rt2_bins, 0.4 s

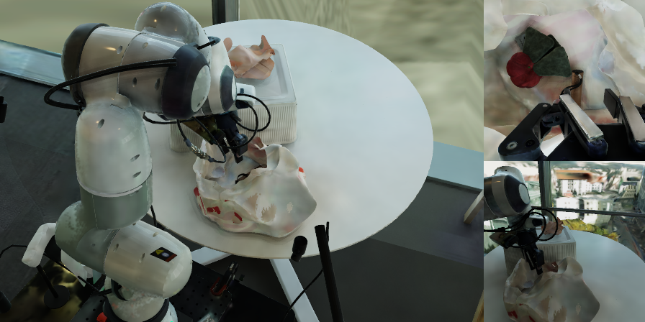R 469 57 125, -1 -22 -98, 33 92 -21, 46. Camera -307 -410 1200, 55 31 -77, 50 -87 1

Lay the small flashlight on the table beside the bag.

0 128 128 128 128 128 128 114
